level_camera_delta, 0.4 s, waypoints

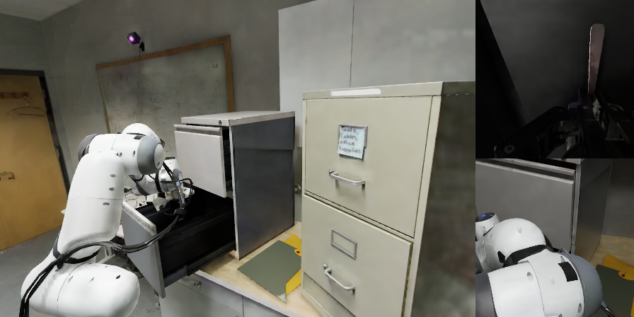R -297 597 1054, 10 99 -11, -42 14 90, 6. Camera 760, -1 24 97, 100 5 0

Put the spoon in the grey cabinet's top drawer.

R532360454511490502494
